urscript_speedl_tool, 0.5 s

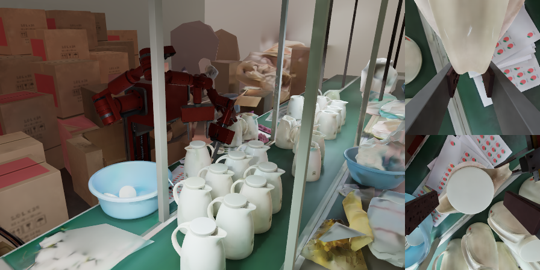R -24 538 1455, 0 99 11, 98 -2 19, 90. L 54 675 1521, -34 90 -26, -61 0 80, 24. Camera 794, 0 34 94, 100 0 0

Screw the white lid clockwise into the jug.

speedl(in_tool([0.005, 0.000, -0.001, 0.10, -0.12, -1.66]), a=5) # right
rq_move(14) # right
speedl(in_tool([0.000, 0.000, 0.000, 0.00, 0.00, 0.00]), a=5) # left
rq_move(255) # left
